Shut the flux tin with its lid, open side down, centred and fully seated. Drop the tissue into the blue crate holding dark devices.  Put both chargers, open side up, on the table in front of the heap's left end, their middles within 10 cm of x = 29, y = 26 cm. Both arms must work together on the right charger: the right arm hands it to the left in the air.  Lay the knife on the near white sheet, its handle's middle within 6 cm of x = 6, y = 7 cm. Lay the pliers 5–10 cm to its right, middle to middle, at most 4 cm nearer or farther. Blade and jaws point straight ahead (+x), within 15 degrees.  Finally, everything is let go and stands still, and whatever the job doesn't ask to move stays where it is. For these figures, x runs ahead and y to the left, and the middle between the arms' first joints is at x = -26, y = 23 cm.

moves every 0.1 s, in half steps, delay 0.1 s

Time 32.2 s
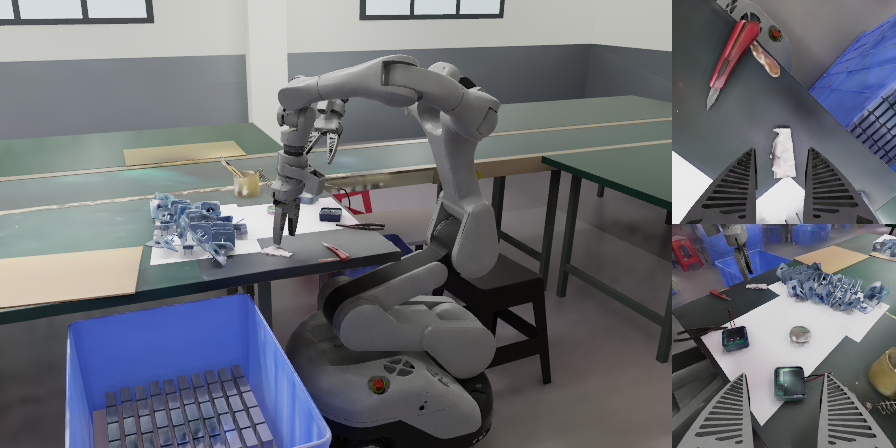C520 R482634782470571436409500542096e590586836 L464656654487599506455500411070e537535622

L483516506498500499505e483496534
L488510504e489488534
L486496503
L489494500
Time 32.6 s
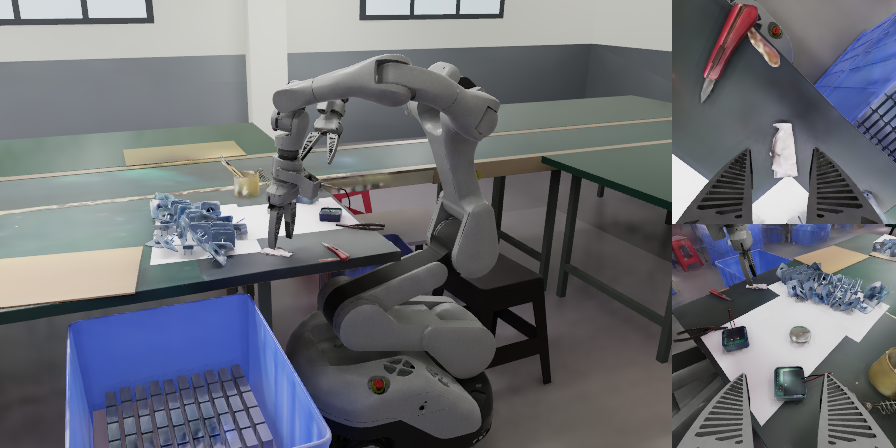C520 R482634782470571436409500542096e590586836 L461659656488599506455500411078e534535627

L495498496
L495500496
L495500496
L495498496
L499500497
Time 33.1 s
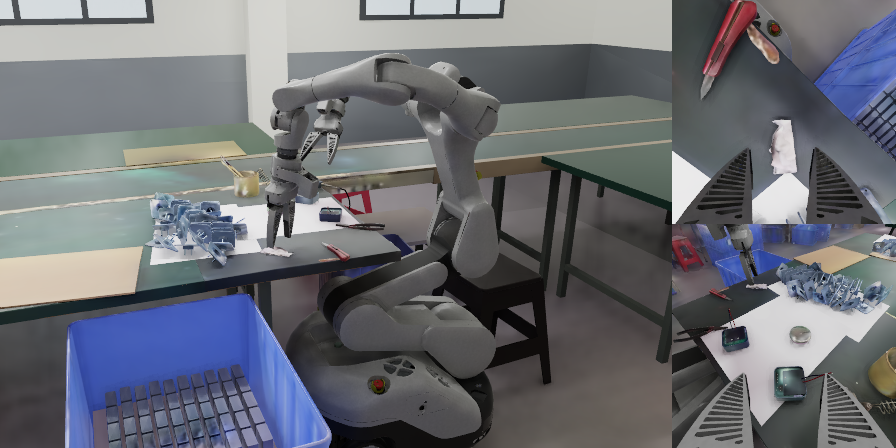C520 R482634782470571436409500542096e590586836 L460659656487599506455499411078e534535628

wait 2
L498504499
L496510499
L498514499
L497514501
L497512501e496494518
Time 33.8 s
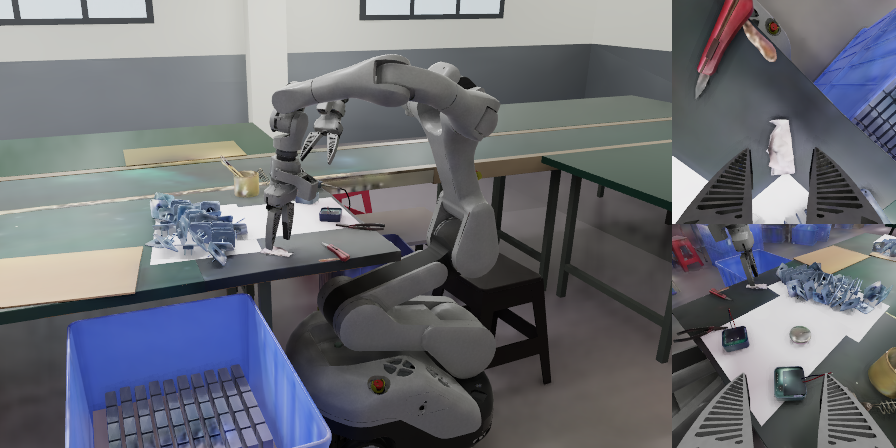C520 R482634782470571436409500542096e590586836 L460661655487599505455499411078e534536628

L497514501e497492520
L492506505
L495508507502502501500
L497512501
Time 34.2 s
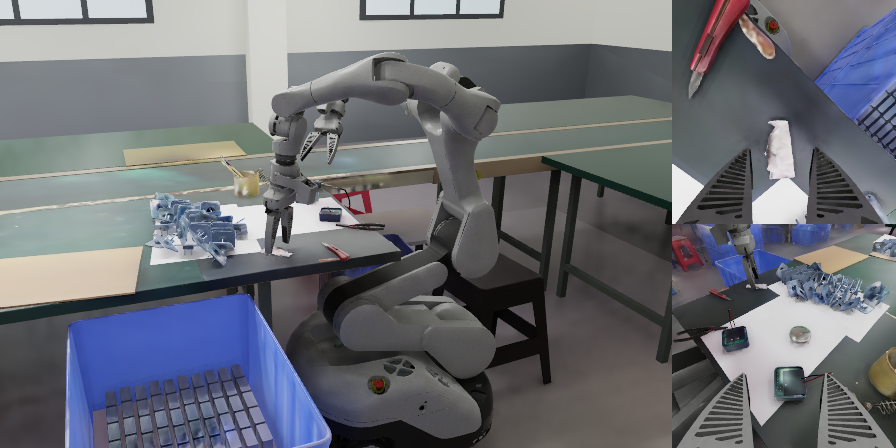C520 R482634782470571436409500542096e590586836 L459663655487599505454499411078e533536631

L499512502
L499512502e497498514
L500512500e496496516
L497504508
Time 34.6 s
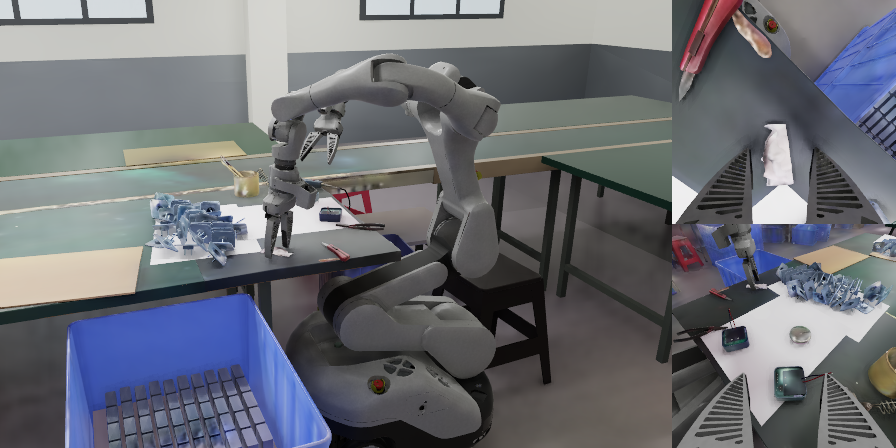C520 R482634782470571436409500542096e590586836 L459666654487599505454499411078e532536631

L501502509
L504504508
L505504508
L506504507
L504504506
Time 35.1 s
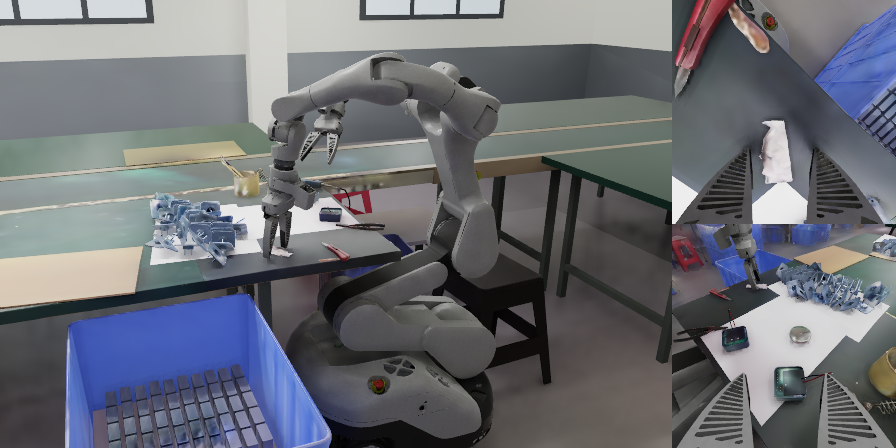C520 R482634782470571436409500542096e590586836 L458666655486599505454499411078e532536632

L504504506
L505504504
L505504504e498496510
L503504503e498496512
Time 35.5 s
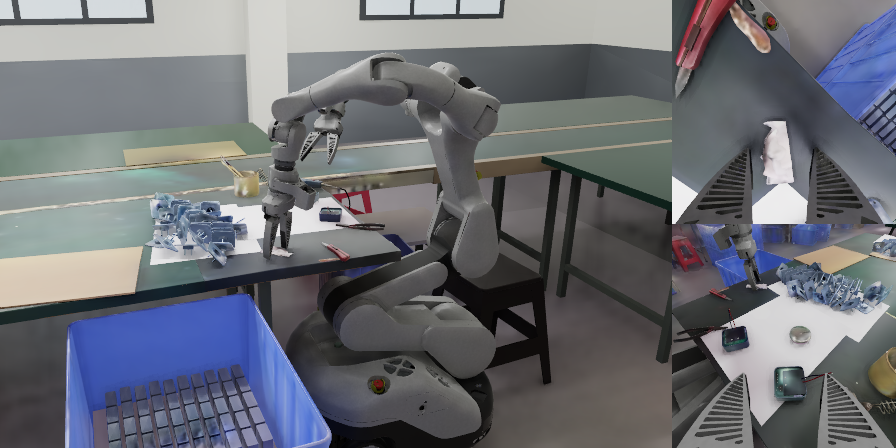C520 R482634782470571436409500542096e590586836 L458667655487599506454499411078e532536632

L500500500
hold
hold
hold
L500500500500500500460
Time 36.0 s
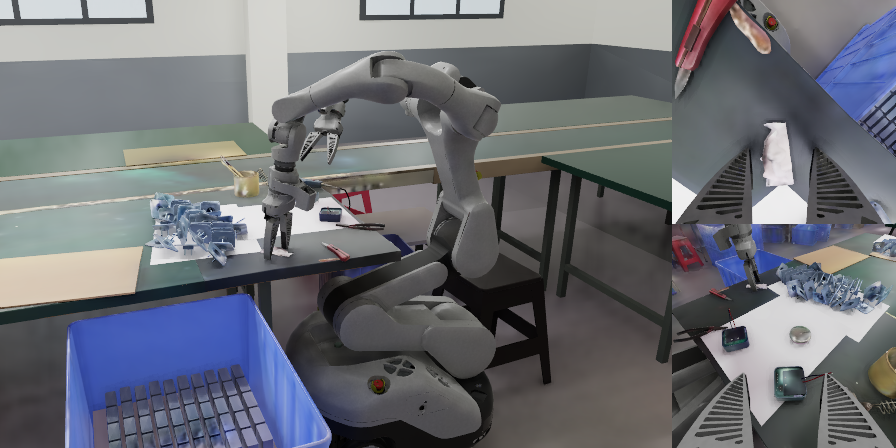C520 R482634782470571436409500542096e590586836 L458667655487599506454499411078e532536633

L499500502500500500460
L501498498500500500460
L500498496498500499462
L500498496498500499464
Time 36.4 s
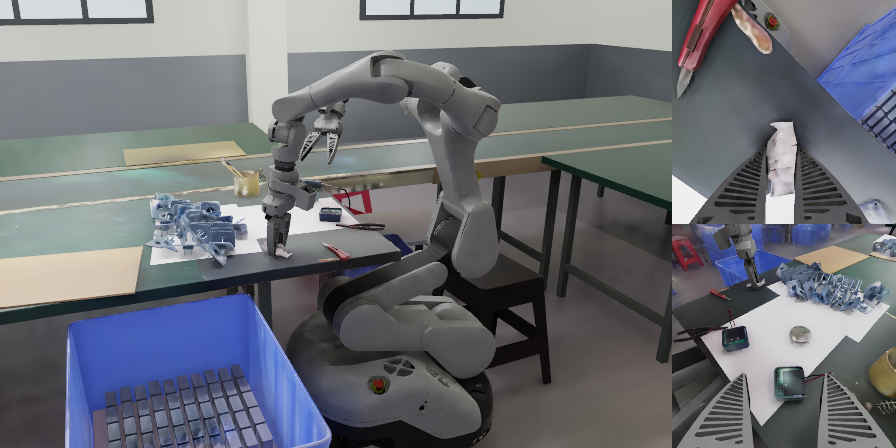C520 R482634782470571436409500542096e590586836 L458667655487599506454500411036e532535633

L501498496500500500465
L501500496500500500466
hold
L501452498
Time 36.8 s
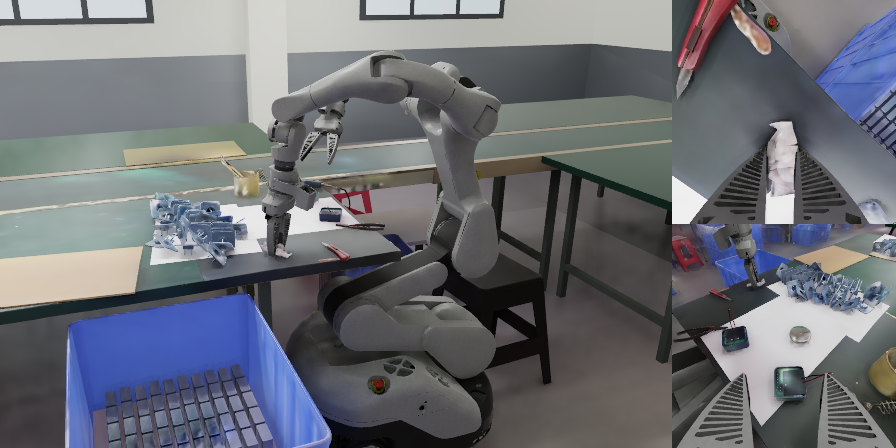C520 R482634782470571436409500542096e590586836 L458667655487599506455500411035e533534634

L501404498
L494422498
L495470496
L499496497
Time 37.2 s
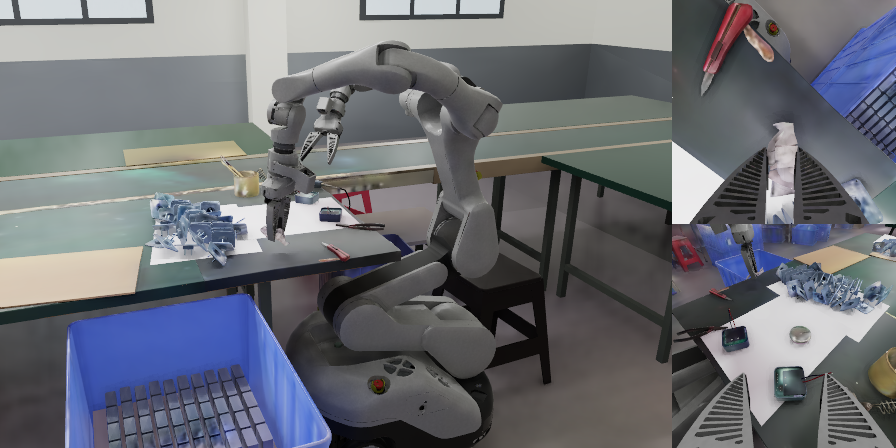C520 R482634782470571436409500542096e590586836 L458655655487599506455500411035e535530635

hold
hold
L496474494499498504490
L491448490500496506490
L474428471503488514490
